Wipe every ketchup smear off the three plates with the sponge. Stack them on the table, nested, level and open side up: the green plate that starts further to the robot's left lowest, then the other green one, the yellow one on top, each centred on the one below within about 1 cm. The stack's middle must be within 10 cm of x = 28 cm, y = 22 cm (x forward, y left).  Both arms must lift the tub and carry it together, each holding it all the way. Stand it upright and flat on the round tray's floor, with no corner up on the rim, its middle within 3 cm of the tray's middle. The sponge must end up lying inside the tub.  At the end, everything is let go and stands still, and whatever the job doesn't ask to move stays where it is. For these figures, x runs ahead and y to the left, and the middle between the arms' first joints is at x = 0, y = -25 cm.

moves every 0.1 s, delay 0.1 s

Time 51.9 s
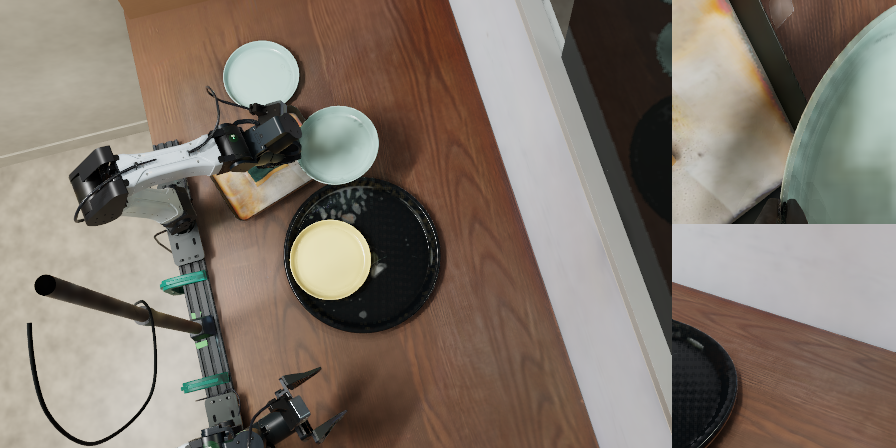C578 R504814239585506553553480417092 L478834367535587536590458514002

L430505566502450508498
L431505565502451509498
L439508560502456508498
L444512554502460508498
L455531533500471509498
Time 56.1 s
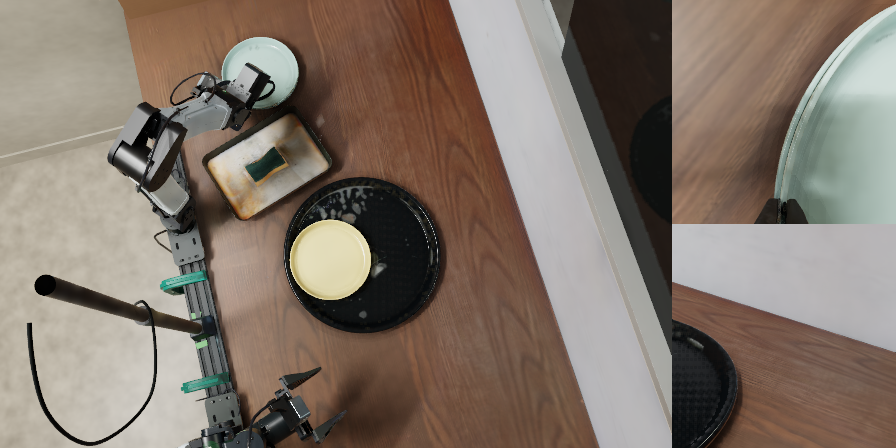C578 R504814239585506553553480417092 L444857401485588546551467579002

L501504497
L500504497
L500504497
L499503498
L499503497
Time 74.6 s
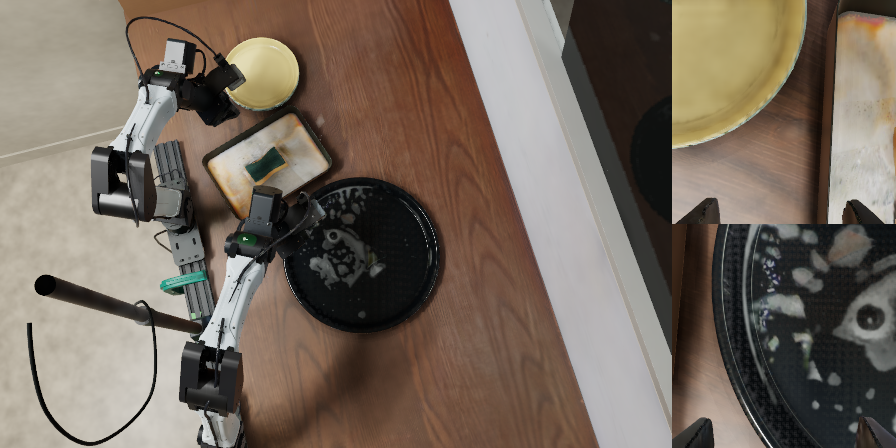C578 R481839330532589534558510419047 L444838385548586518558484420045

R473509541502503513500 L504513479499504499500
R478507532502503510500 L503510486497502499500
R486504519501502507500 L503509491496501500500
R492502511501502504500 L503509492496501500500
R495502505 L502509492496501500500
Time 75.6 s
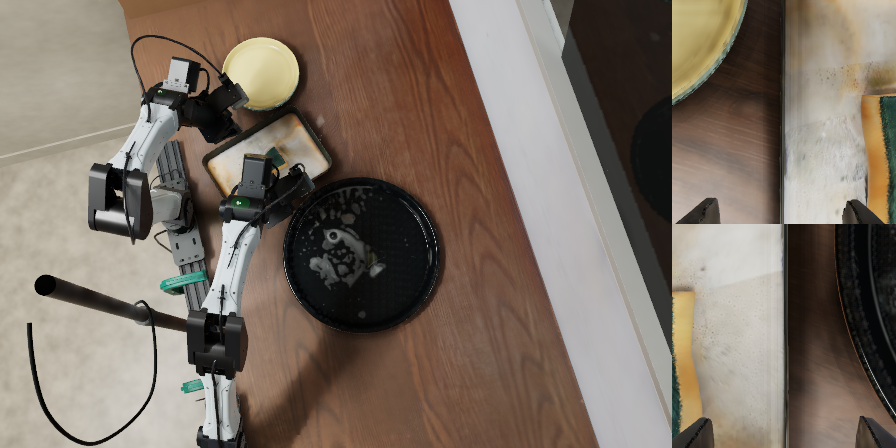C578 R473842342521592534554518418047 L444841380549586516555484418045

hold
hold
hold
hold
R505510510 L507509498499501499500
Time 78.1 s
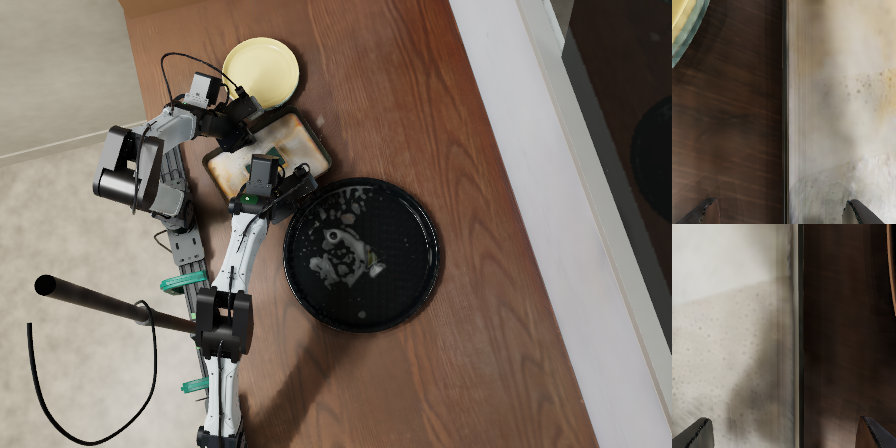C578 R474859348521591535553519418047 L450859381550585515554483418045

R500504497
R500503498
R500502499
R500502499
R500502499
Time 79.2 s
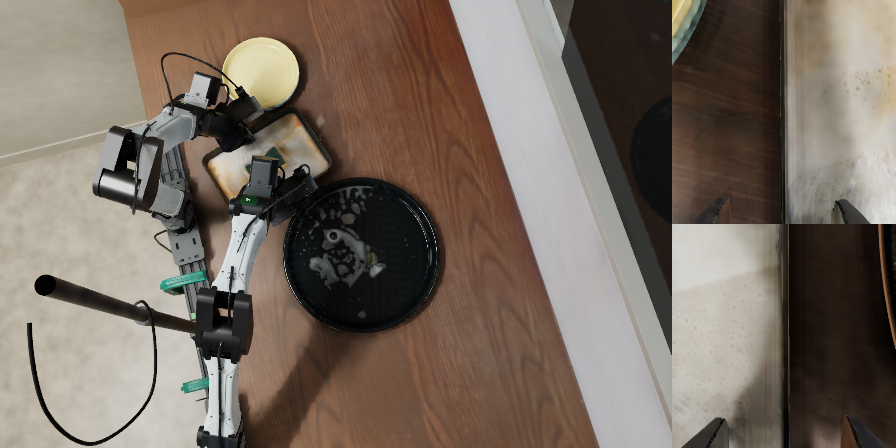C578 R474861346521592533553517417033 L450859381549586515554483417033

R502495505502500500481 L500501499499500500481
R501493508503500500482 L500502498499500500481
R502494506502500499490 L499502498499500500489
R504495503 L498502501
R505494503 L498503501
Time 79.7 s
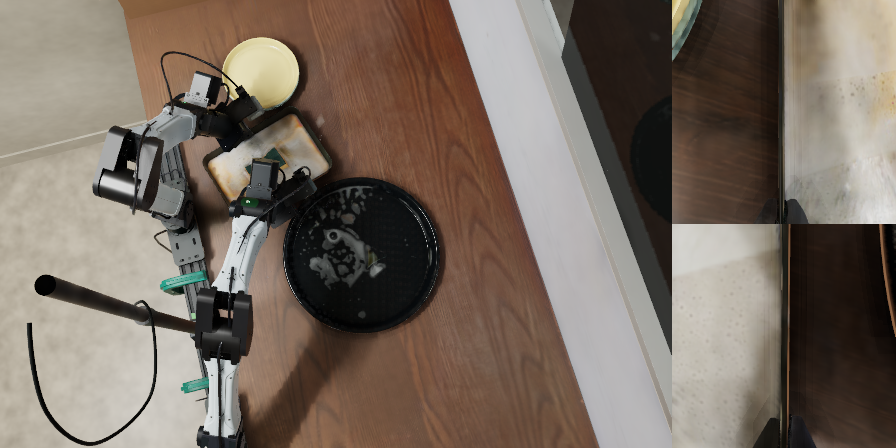C578 R473861345519592534554519418003 L451858381551585514553481417003

R505495503 L498503501
R506473508504502498498 L500485507504500500498
R506451514507502497498 L502467514507500499498
R506443512507502497498 L501457512507500499498
R509439511507502496498 L504451511507501497498
R509453505504502496498 L503463504504501498498
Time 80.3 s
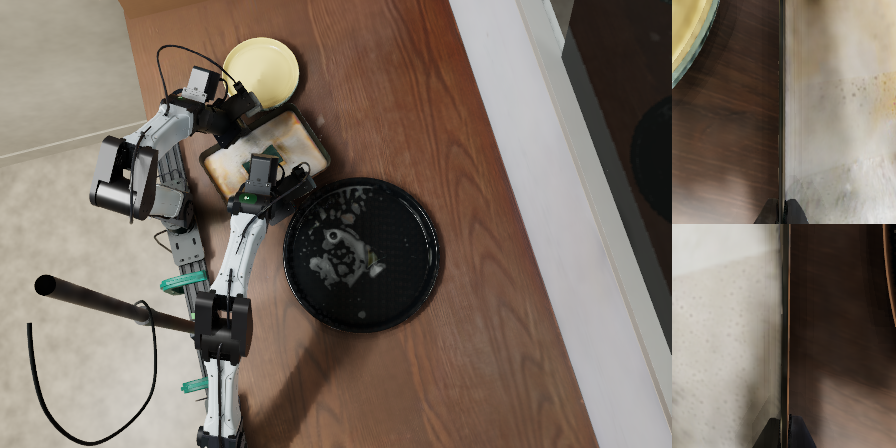C578 R472855346517593533554519418003 L450851381548586514555482418003

R508469502502502496498 L502476500501501498498
R509478503502502496498 L503485501502502498498
R509482504503502496498 L503489502502502498498
R510483506504503495498 L504488505503502497498
R510483507504503495498 L505488505504502497498
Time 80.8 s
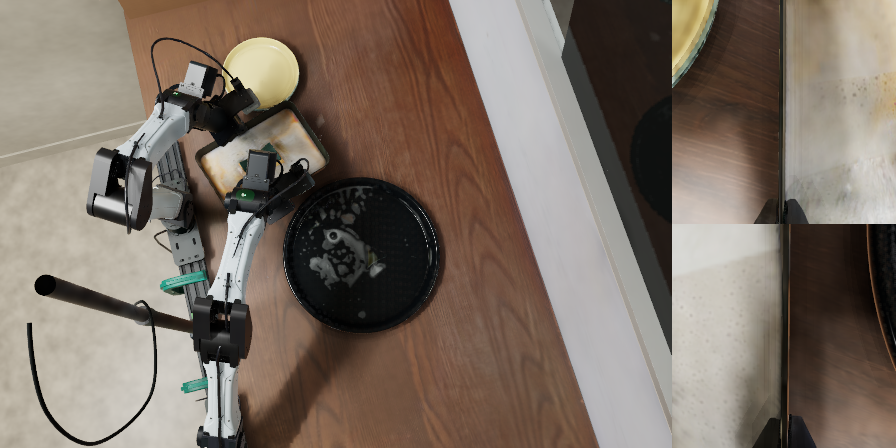C578 R472850344516594531554518418003 L449847380547587512555482419003

R511483507504503495498 L505488505504502497498
R511483507504502495498 L505488505504502497498
R510485506504502495498 L504491504503502497498
R508488504503502496498 L503495502502502498498
R507492502502502497498 L502498500
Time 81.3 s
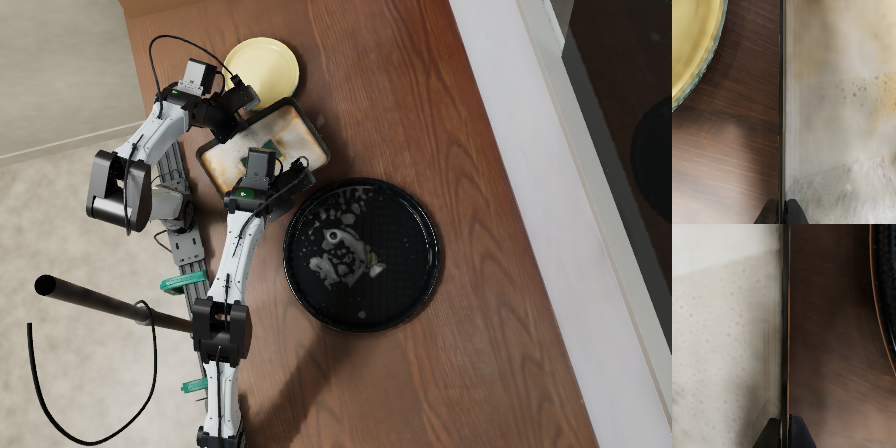C578 R473847346517593532554518418003 L450844381549586514555482418003

R506492502502502497498 L501498500
R506493501502502498498
R505494501502502498498
R504496501
R504497501 L499502499
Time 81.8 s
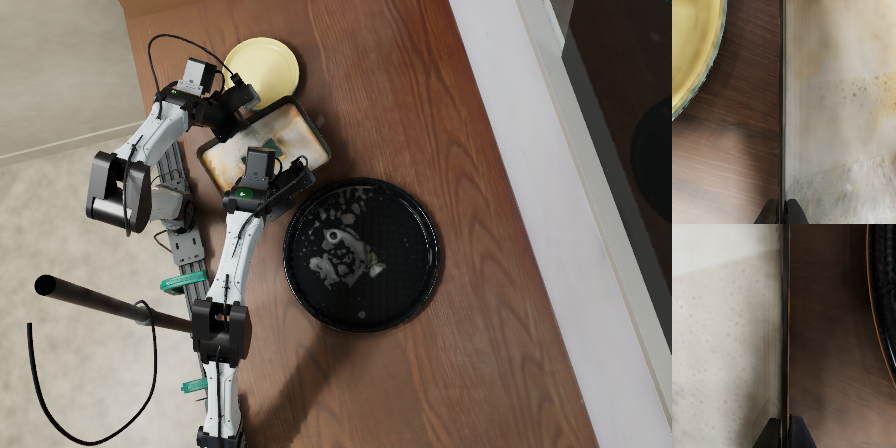C578 R473846346519593533554518418003 L451843381550585515554482418003

R504498500 L499503499
R503498500 L499503499
R503498500 L498503499
R503499499 L498504498
R503499499 L498504498
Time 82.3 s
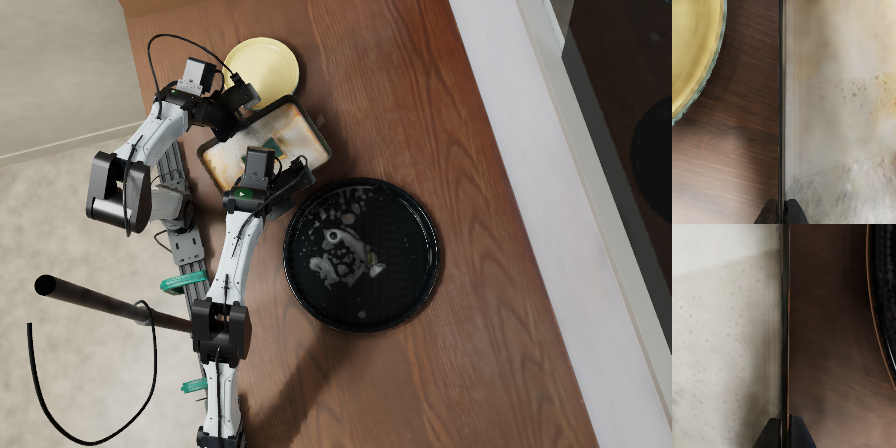C578 R473846346520592533554518418003 L451843381551585515554482418003

R502499499 L498504498
R502499499 L498504498
R502499499 L498504498
R502499499 L498504498
R502499499 L498503498
R502499499 L498504498
R502499499 L498504498
R513499488 L508505487
R523499478 L518505476
R538500462 L531506461
R547501455 L538508453497498502498
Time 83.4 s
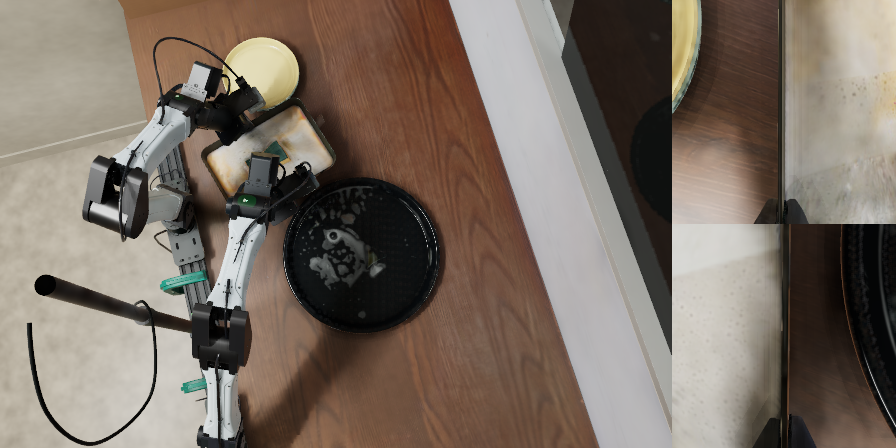C578 R479845341522591535552519417003 L457842377552584515551483416003

R551502451497498501498 L541509449497496502498
R550504450497497502498 L539511448496495503498
R549506451498497503498 L540510450496494504498
R548507452499496503498 L541508452497494504498
R547509453499496503498 L541510453497494504498
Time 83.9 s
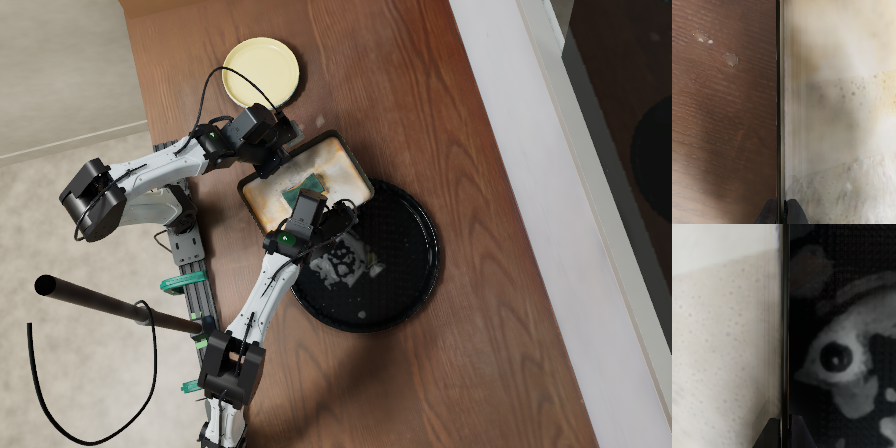C578 R501844320524591533551517416003 L479841356554583514549482415003

R546508455499496503498 L541509454497494504498
R544509456499496503498 L539510455497494503498
R542511457499496503498 L538511456497494503498
R537519459499496504498 L535514459498494503498
R533526460498496505498 L533516460498494503498
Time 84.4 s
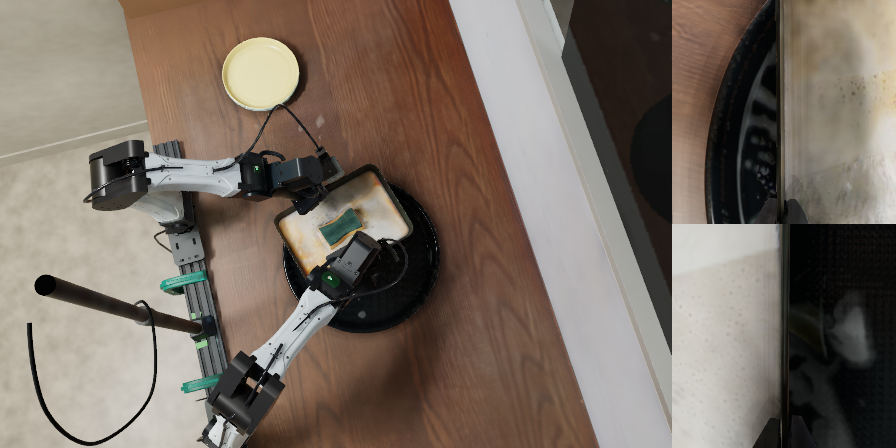C578 R521845301523592532551517415003 L500842337554583513548482414003

R526520473499495504498 L521517470498493503498
R521512484501495502498 L510517479498493503498
R510510496501495502498 L499514490498493503498
R503511502501495503498 L494513496499494504498
R500511504501496504498 L491514498498494505498
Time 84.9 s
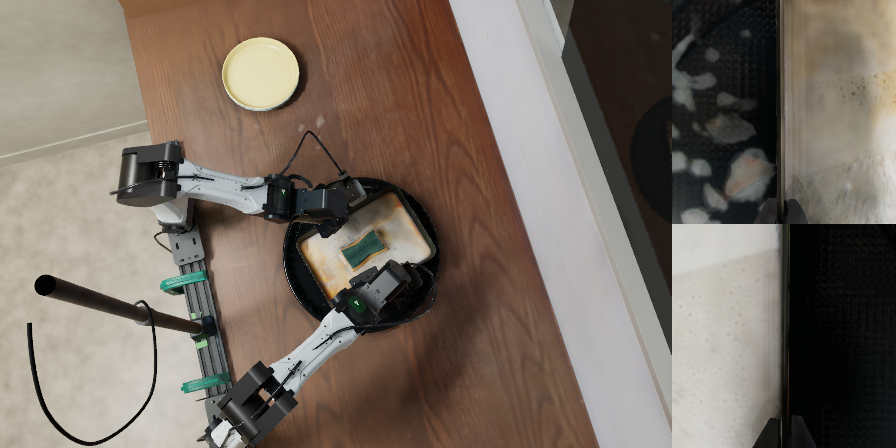C578 R530846293524592532552515416003 L508844329555583513549481415003

R499512504501496504498 L491513499498494505498
R499511504501496504498 L492513499498495504498
R499512505501496504498 L492513499499495504498
R499511505501497504498 L492512500499495504498
R498509506502497504498 L493511501499496504498
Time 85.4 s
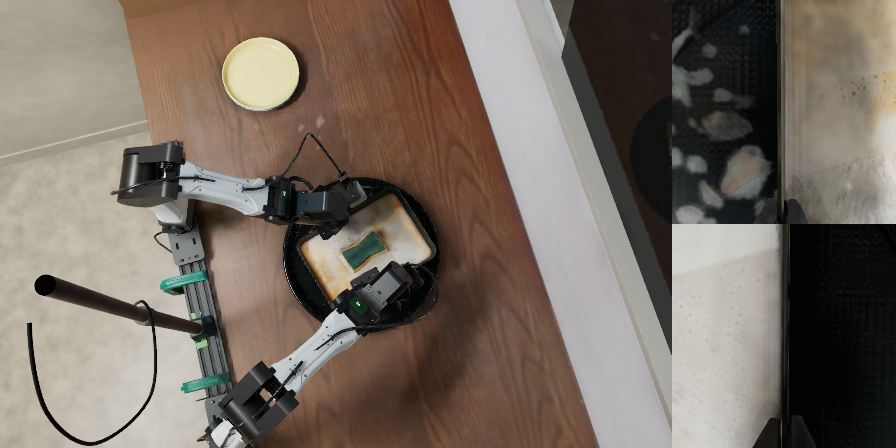C578 R530848292523592532553516416003 L508845328553583513551481416003

R498505506502498503498 L493507502499497503498
R499501505 L495504502
R500498504 L497502501
R501497504 L498501501
R501497503
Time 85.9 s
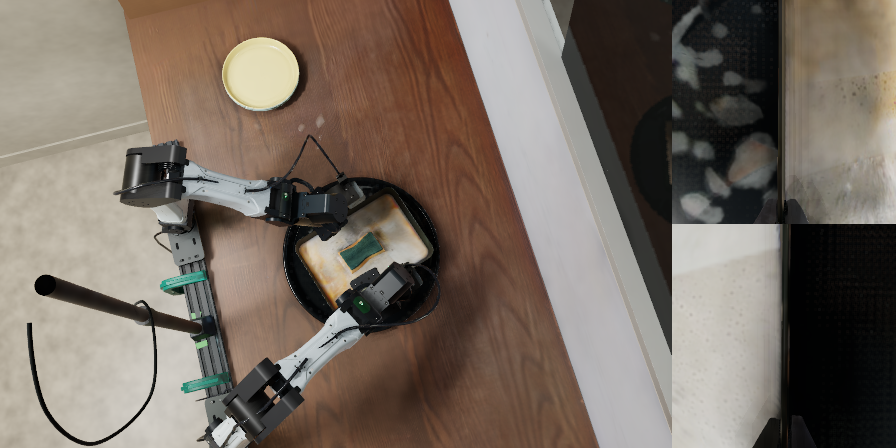C578 R529850293520592533554518418003 L507847328551585514553482417003

R501497503
R501497503
R501497503
R501497502
R500497502
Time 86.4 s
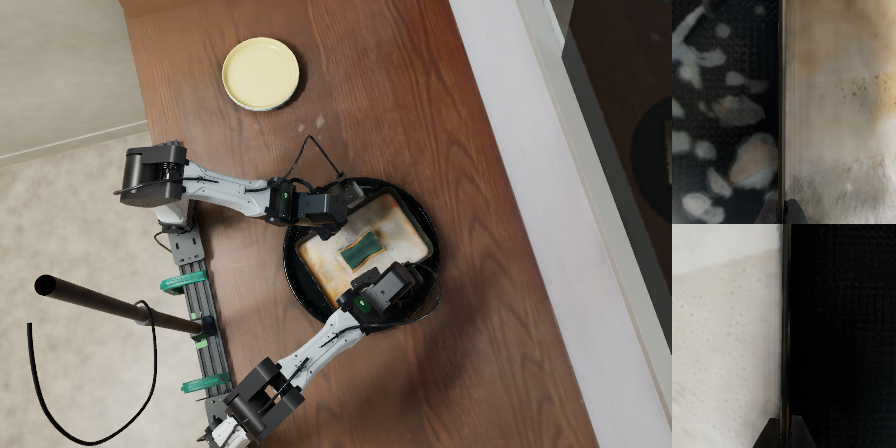C578 R529850293520592533554518418003 L507847329551585514554481418003

R500497502
R500497501
R500497501
R500497502
R500497501
R501497501
R500497501
R494516496499501502498 L491518498500501503498
R488534491496501504498 L483536497501501506498
R487542490496501505498 L482541499501501507498
R486545488496503506498 L483542499501502508498
R489538487497504505498 L487536498502502507498
R492532486497504503498 L491531499502503506498
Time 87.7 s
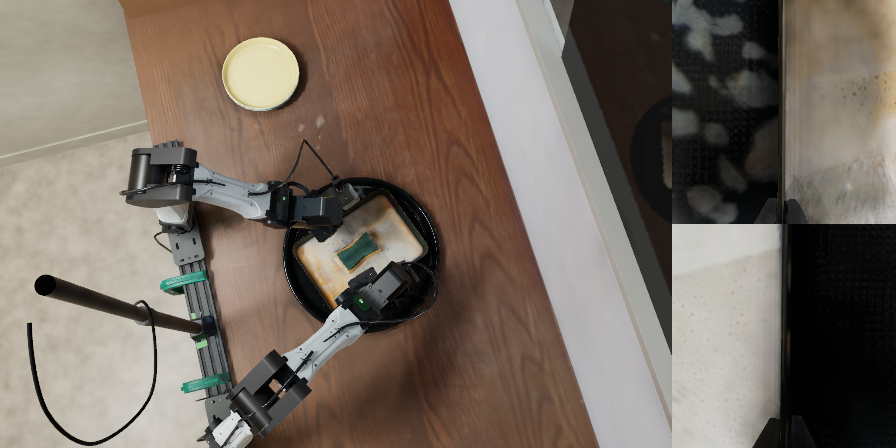C578 R528858294518593533557518419003 L504855329550585515556481419003

R498516491499504501498 L499516498502503502498
R504501496501504499498 L507502497501503499498
R503499496501504499498 L506501497
R503500495501504499498 L505502497
R503500495501504499498 L506501497
R502500495501504499498 L505501497
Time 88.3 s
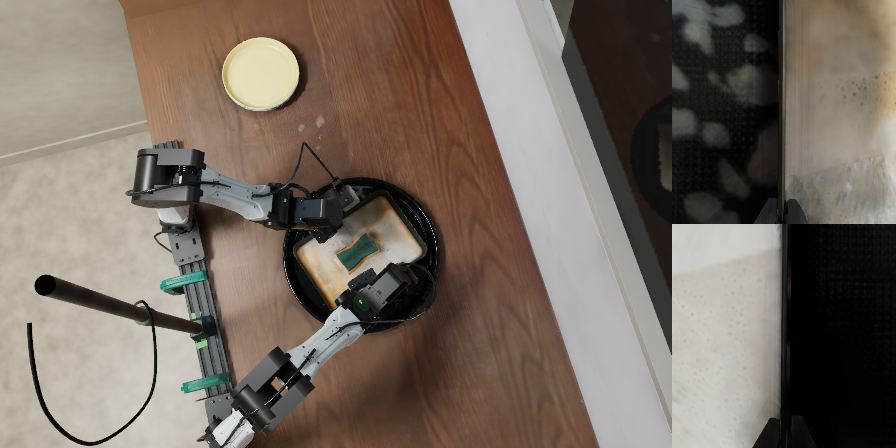C578 R528860294518592534556518419003 L504857329551585515556481419003

R502500495500504500498 L505502497
R502501494500504500498 L505502497
R501501494500504500498 L504502496
R501501494500504500498 L504502496
R500501495500503500498 L502503497
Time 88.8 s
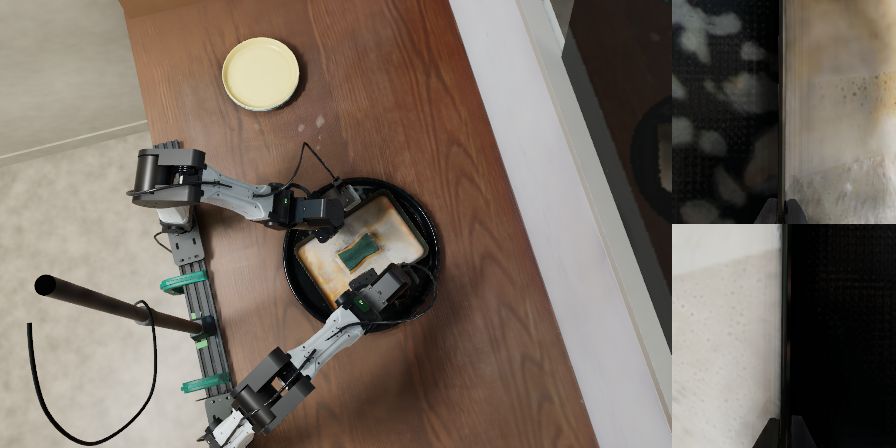C578 R528860294519592534556518419003 L505857329551584515555481419003

R499502495500503500498 L501503497
R499502495500503500498 L501503497
R498502495500503501498 L501503496
R498502494499503501498 L500503496
R498502494499503501498 L500504496
R498502494499503501540 L500504496500502501540
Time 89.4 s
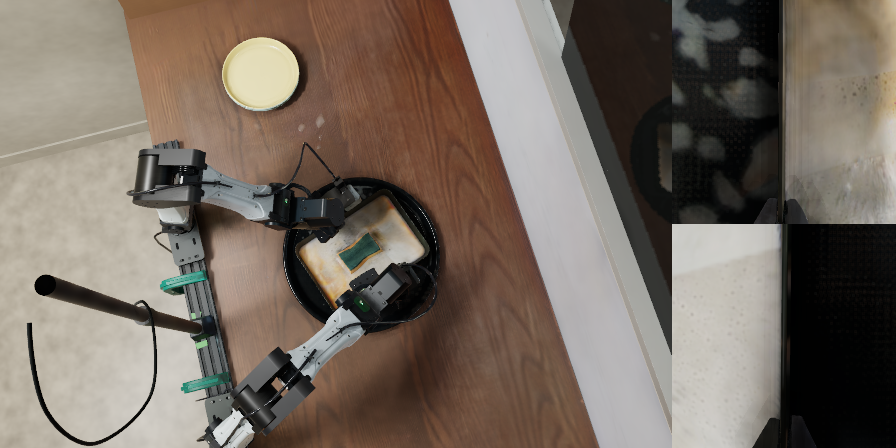C578 R529860295519592534556518419003 L506857329552584516555481419003

R498502495500503501540 L500504496500502501540
R489507493497499503532 L504500497499500499532
R475518498494493506510 L508494500498497497509
R474522499494492506500 L508493501499496496500
R478521499495492505500 L508493501499497496500
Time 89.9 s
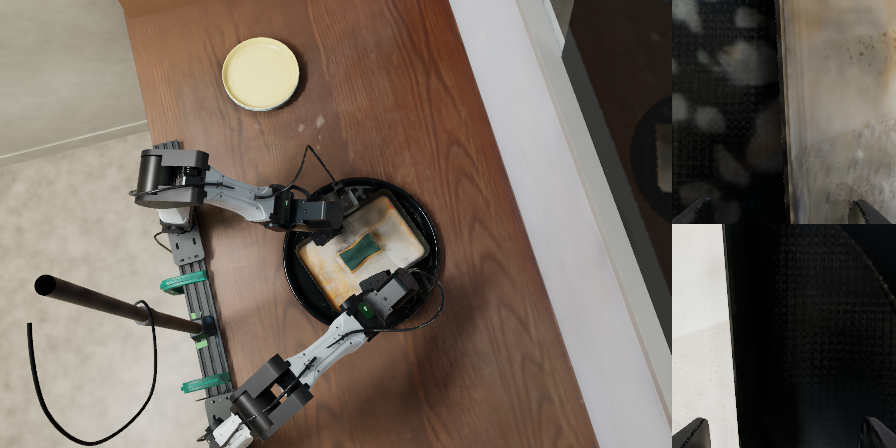C578 R534855294526590536549519415050 L503860328548587514552485416049

R483519497496494504500 L508494501499497497500
R488516496496495504500 L507494501499497497500
R495490497499497501500 L510473499499498494500
R500465499503498498500 L511452496499499492500
R494450491502499499500 L494441496500500495500
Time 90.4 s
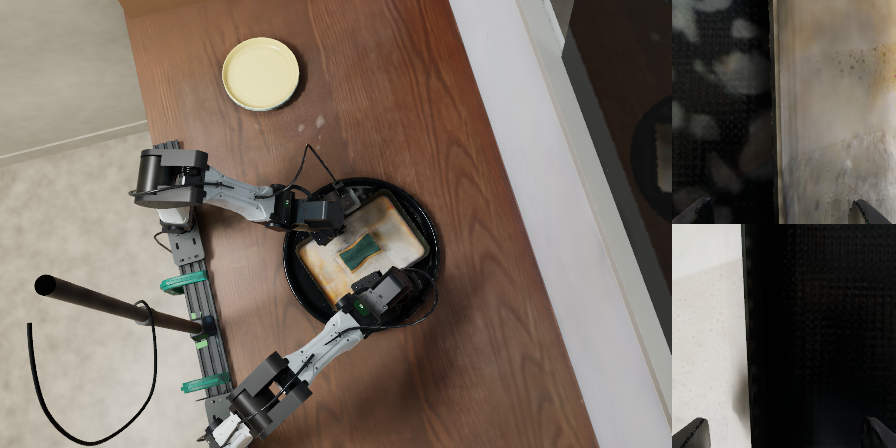C578 R529858291520593531552516416050 L504855327549586513554482417049

R490436485503500498500 L479439497501499498500
R490432483505500496500 L469447497
R492436481506500495500 L471452495
R494452481504501496500 L478461496501499496500
R495466483503501498500 L484469498501499496500
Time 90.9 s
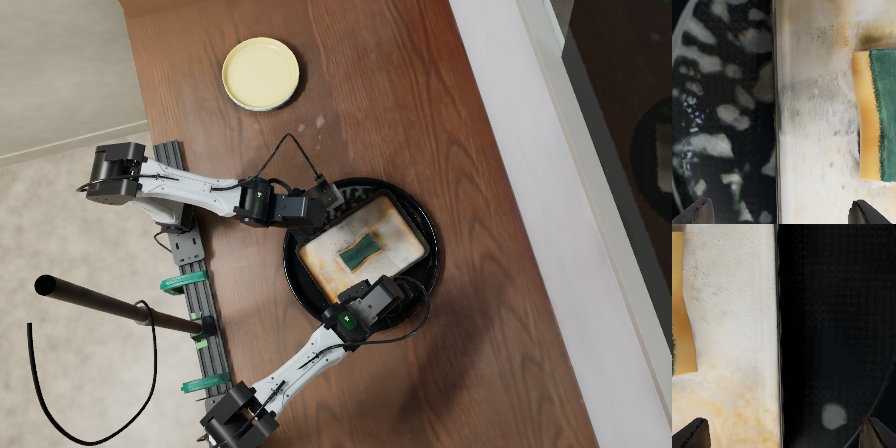C578 R522837283520593532554517417050 L492835324549587513553482417049

R498481489 L492481501501498498500
R501489494 L497489502
R502492497 L499493503
R502492497 L499494503
R502492497 L499495502
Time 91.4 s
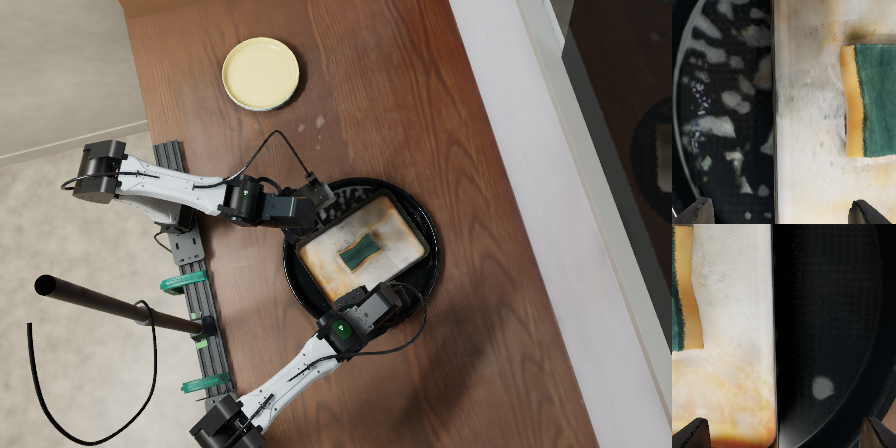C578 R521834281520593532554516417050 L491832324549586513554481418049

R502492497 L499494502
R501493498 L499495502
R500495499 L500496502
R500498499 L500497501
hold
